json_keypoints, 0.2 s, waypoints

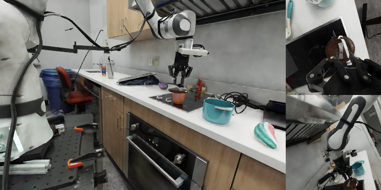R 651 114 121, -2 -1 -100, -99 13 2, 42. Camera 200 -465 233, 37 89 -26, 93 -37 5
{"arm": {"points": [653.5, 114.8, 241.0, 682.0, 109.7, 120.5, 620.6, 118.0, 121.6]}}

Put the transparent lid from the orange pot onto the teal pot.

{"arm": {"points": [655.4, 112.1, 229.8, 685.3, 109.6, 109.6, 623.9, 115.3, 110.0]}}
